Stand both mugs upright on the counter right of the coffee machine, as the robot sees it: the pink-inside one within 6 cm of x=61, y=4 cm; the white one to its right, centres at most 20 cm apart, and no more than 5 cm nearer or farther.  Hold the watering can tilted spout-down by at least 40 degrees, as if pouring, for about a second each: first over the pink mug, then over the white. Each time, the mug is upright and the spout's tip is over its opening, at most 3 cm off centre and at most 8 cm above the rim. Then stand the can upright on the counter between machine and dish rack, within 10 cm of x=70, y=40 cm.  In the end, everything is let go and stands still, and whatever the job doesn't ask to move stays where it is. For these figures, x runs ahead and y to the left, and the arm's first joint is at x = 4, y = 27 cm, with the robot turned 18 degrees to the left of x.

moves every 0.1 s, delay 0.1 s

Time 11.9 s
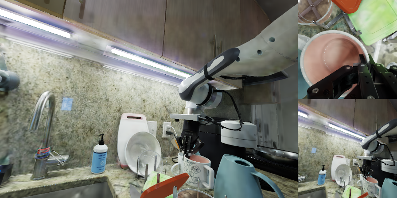C492 R545544389481597483435500576008e605449294

R500502501
R500501502
R499501502
R499501502
R499501502
R499501502
R499501502
R499500502
hold
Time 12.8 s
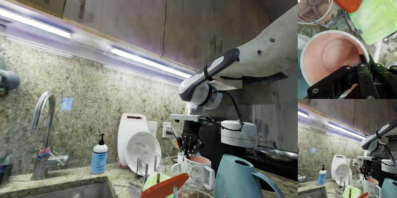C492 R545544389481597483435500576008e604449294

hold
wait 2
R500483500501501500493
R501466499
R505444496502503501493
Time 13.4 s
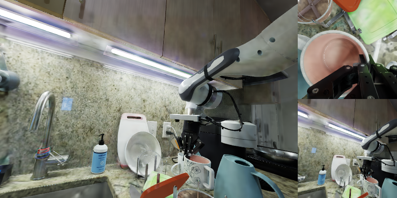C492 R545543390481597485435499576008e605448294

R508428492501505502493
R515418486499507502493
R521416482498508502493
R528419482497507502493
